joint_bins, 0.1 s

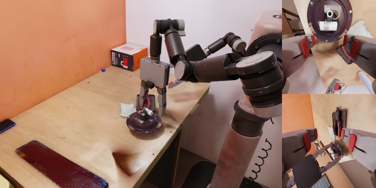R joints -94 114 -158 122 -31 -87 -69, 481 -7 170, 63 53 -57, -59 -16 -79, 90. L joints -146 -119 123 -58 -14 117 -130, 441 198 104, 0 1 -100, 99 -16 0, 106. Camera 9 976 752, 46 -71 -54, -84 -55 1

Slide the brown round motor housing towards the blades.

128 128 128 128 128 128 128 215 128 123 130 140 129 119 124 255
